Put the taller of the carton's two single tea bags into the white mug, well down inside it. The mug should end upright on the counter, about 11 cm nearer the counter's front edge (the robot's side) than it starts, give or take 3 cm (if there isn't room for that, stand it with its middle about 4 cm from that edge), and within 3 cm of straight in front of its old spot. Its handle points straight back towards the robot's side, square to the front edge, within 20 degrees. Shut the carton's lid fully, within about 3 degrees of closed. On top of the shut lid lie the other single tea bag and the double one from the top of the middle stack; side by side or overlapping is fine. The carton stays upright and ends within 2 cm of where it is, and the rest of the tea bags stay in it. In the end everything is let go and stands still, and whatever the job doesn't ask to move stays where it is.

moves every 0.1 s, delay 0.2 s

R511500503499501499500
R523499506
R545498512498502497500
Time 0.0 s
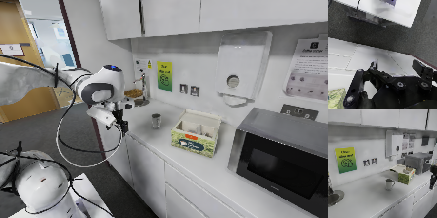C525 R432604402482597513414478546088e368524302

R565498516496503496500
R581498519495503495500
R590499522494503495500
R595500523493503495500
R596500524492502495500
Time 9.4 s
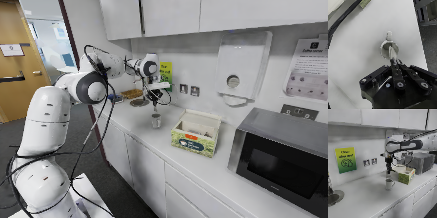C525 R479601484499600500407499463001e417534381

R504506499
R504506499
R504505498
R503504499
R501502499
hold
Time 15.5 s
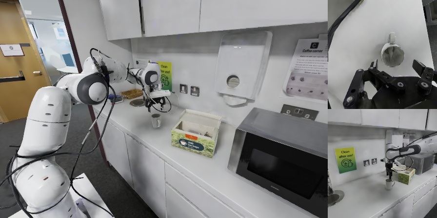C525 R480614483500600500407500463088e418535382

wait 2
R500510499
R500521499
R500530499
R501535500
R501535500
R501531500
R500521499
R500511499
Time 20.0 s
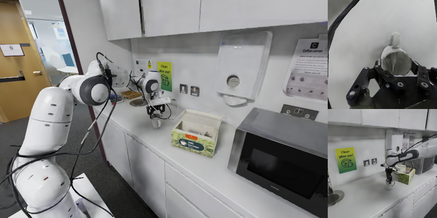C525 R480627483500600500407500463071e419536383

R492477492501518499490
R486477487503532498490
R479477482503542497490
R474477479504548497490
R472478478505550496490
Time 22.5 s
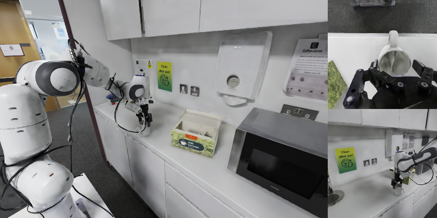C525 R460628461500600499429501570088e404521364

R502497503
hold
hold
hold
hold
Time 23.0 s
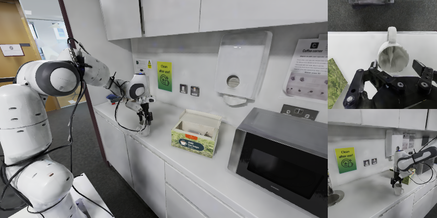C525 R461627462500600501429500571088e404521364

hold
R499499498
R499499499
hold
R499485499
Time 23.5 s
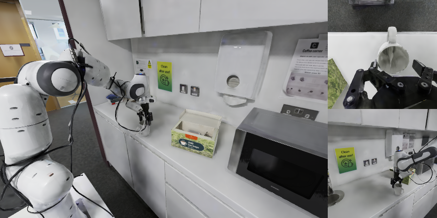C525 R461627462500600500429500571088e404521364

R499471499
R501455499
R502444497
R511446491501499499500
R521453486501498499500
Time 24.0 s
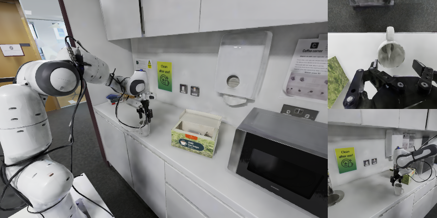C525 R461620463499600499429500570088e404520363

R541470477500496499500
R559485470500493499500
R573496465500492499500
R580503464499492500500
R582506467499491500494
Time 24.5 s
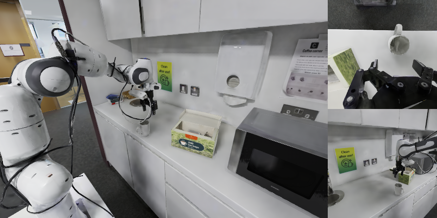C525 R473605457500600501427499569088e405519360

R582507470500491500494
R582506472500491500493
R582505472500491500500
R583505472500490500500
R584505472500490500500
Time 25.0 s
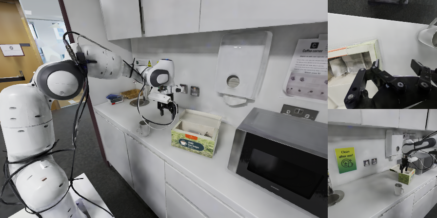C525 R503606442500600500422500562081e414523363

R584505472500491500500
R585505473500491500500
R577505477500492500495
R569505481500492500495
R551504489500494500495
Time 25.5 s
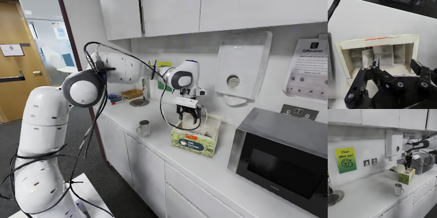C525 R532607428499600500416499554079e429532367

R536503495500495499500
R522501501500496499500
R512499503
R508498502
R506499500
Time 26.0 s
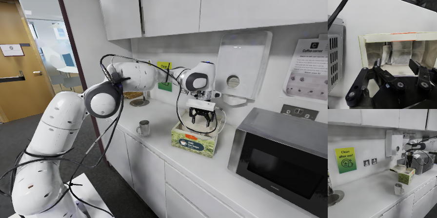C525 R547609424499600500413499550074e440542370

R505500499
R505501499
R505501498
R504501499
hold
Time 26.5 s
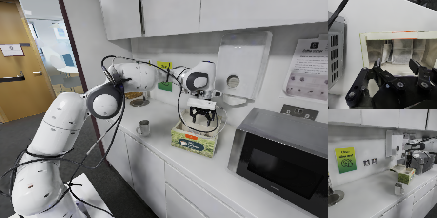C525 R548608424500600500413500549074e441544370

hold
hold
hold
hold
hold
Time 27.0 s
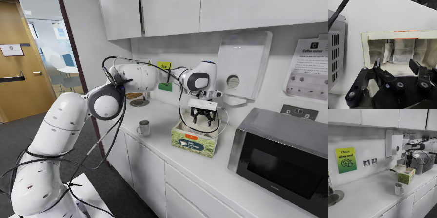C525 R549608424500600500412499548074e442544370

hold
R499512500500501501500
R498523501501501502500
R498532501
R498537501501500502500
R499535500
R500531500
R500526500
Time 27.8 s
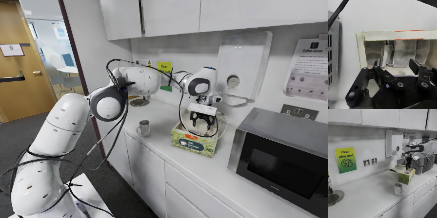C525 R548616425496600500413497549074e443546371

R499522500
R499515500
R499508499
R499504499501500499460
R499502499501500499460
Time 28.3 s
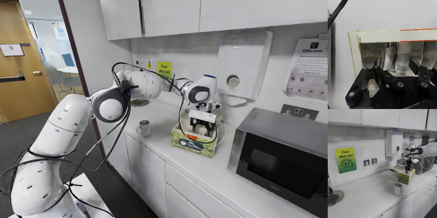C525 R549625425496600500413496549074e444548372

R499502499501500499460
R499502499501500499460
R499501499501500499460
R498500499501500499460
R497498499501500500471
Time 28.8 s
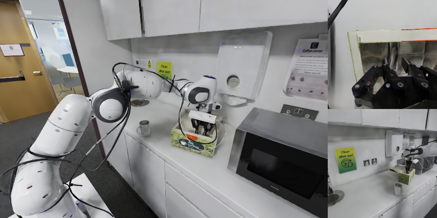C525 R549626425496600501413496549035e444548372

R496497499501500500481
R496497500500500500492
R498498500500500500492
R499499500500500500492
hold
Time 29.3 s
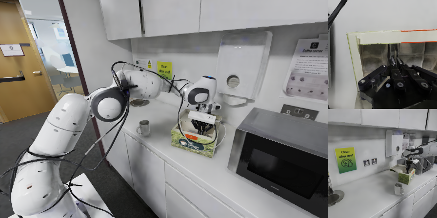C525 R548626425497600502413496549008e443546371

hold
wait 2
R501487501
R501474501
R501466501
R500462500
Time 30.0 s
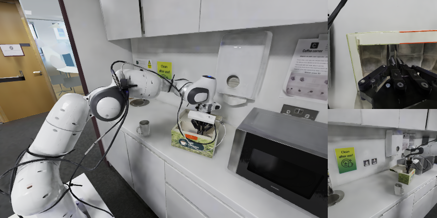C525 R548625425497600502413496549008e443545371

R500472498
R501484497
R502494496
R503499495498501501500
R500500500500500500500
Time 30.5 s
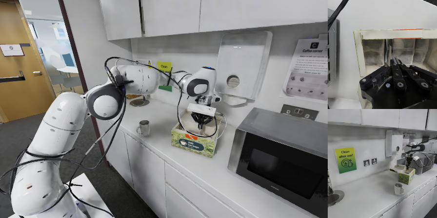C525 R548615426498600504412496548001e442544370

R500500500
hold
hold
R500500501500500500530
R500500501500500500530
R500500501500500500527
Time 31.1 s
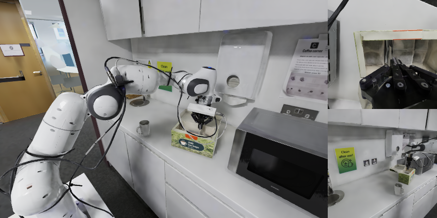C525 R547615425497600504412496548003e442544370

R500500501500500500517
R500500501500500500507
hold
hold
hold
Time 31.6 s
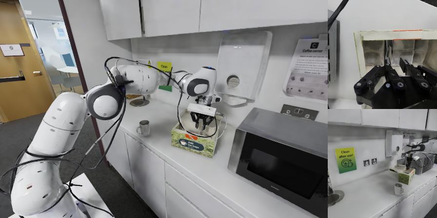C525 R547615426497600504412496548030e442544370

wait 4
R503509501498498498500
R505517501496497497500
R505525501496497497500
R505530499496497497500
R504531497497498498500
R503528495497498498500
R503519495498499498500
R502511495498499498500
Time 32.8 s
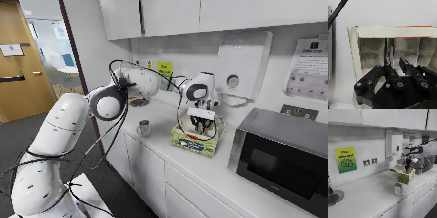C525 R548623427498600502412498547030e443546372

R502505495498498498470
R501502496498498498470
R501502496498498498473
R501502496498499498483
R500502496499499499494
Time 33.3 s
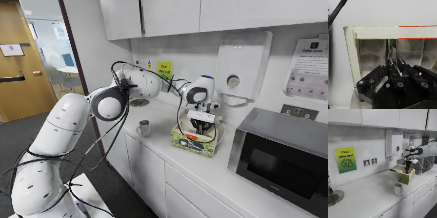C525 R549626427499600501411498546007e443546372

R499502496
R499501496
R499500496
R499500497
R499500498
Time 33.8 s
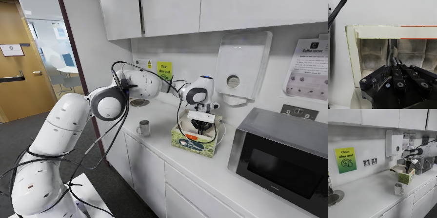C525 R549626427500600500411500545001e443546372

hold
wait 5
R500489500
R500479500
R499466500
R499456501
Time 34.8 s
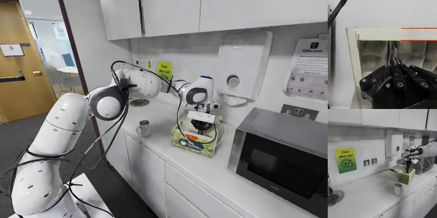C525 R549626426500600500411500546001e442545372

R500447502
R501442503
R501448500499500499499
R500455496
R495471484496501493499
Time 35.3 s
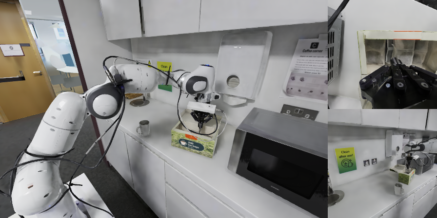C525 R548610425500600500411500545001e440542370

R489483473493501488499
R479492460491502482499
R473497467493502486499
R461501458493502483499
R458505450492502480499
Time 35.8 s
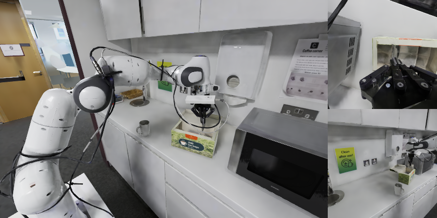C525 R549601417514599492411516543001e433534366

R456506443491501477499
R455515451493501480499
R457524461495501483499
R470538478498501485499
R483548490499501485499
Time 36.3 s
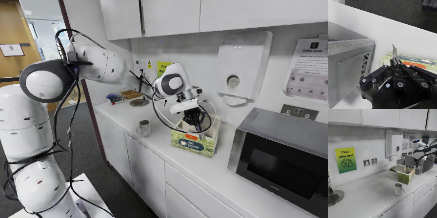C525 R539602398539589476419545538001e414520354

R494556498498501486499
R501560502498502486499
R506554504498502487499
R510548505498503488499
R513535506500503491499
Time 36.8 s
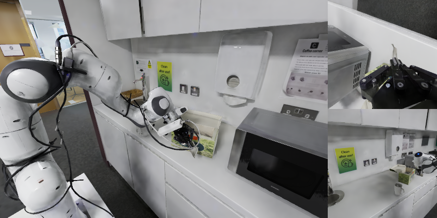C525 R530626392554579471428561532001e411518351

R515524506501503493499
R517515506502503495499
R517511505502503496499
R517504505502503496499
R517499506502503496499
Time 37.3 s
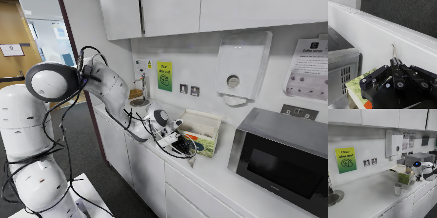C525 R529639392557576470430565531001e415521357

R517497506502503496525
R517497506502503496525
R517496506502503496524
R517495506502503496514
R516494505501502496500
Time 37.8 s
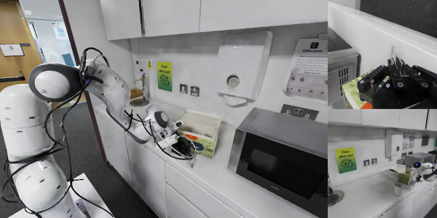C525 R529641392558576470431565532023e416522358

R512496504501501497500
R507498503
R503499501
hold
hold
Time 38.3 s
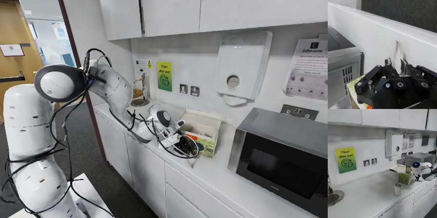C525 R533640394560574470434567534027e418523360

hold
hold
R498500500
R498500500
R498500499
R498500499
R498500499
R498500499
R498500499
R498500499
R498500499
R498500499
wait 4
R493490503
R487482506
R483475508501500501500
R482471506501500503500
R484463503506500509508
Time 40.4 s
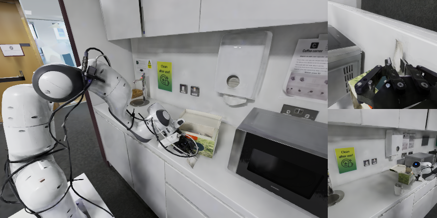C525 R532638395560574471434567534027e416522358

R487456500511500514508
R491443498517498520515
R493434496520497523508
R495437500521496523513
R498445507520495521506
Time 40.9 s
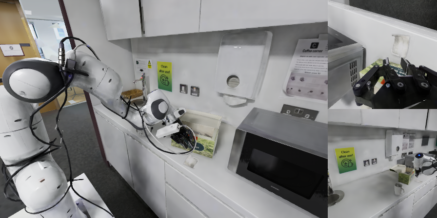C525 R529623397550585482426552543040e409518349

R502463520514495517513
R506479531510495515508
R514495551507495514517
R521506566505495514511
R527513579504495515520
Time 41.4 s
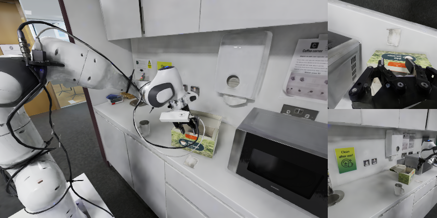C525 R527603400529595506416522550059e407517344

R531517586504495515511
R532519582504495514518
R531519575505495513508
R525522554503495510508
R519525536502496507500
